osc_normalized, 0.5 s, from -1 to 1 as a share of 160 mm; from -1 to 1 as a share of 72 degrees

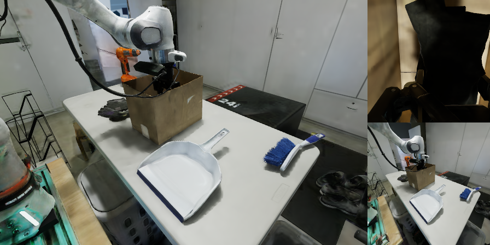R 564 -18 115, -3 -3 -100, -6 100 -3, 68. Camera 136 -591 460, 57 62 -54, 73 -69 -3

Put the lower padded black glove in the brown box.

[-0.003, -0.003, -0.136, 0.001, -0.002, -0.001, -1.00]
